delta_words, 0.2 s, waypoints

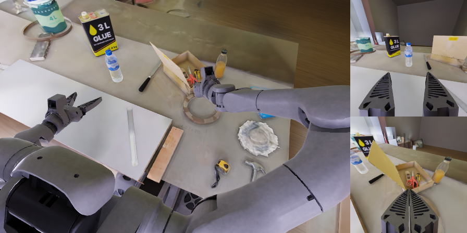R 112 689 655, -17 62 76, 98 0 22, 0. L -413 691 572, 21 36 91, 97 0 -22, 119. Camera 836, 0 83 56, 100 -1 0

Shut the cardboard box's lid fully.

R left 21 up 17 near 15 tipaway 2 ccw 2 tipleft 1 L right 0
